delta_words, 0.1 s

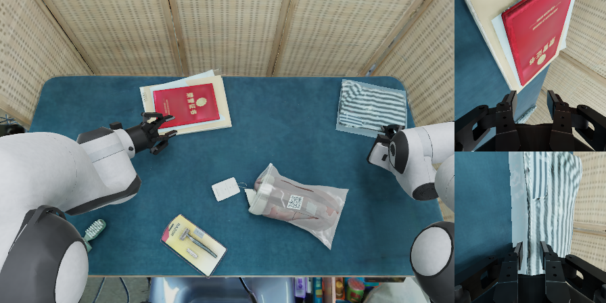R 551 838 398, 17 61 77, 13 -79 60, 23. L -174 772 389, 67 46 59, -10 -73 68, 40. Camera 871, 1 93 36, 100 -1 0

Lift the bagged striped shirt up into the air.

R down 3 away 4 tipaway 0 close 3 L right 0 close 1
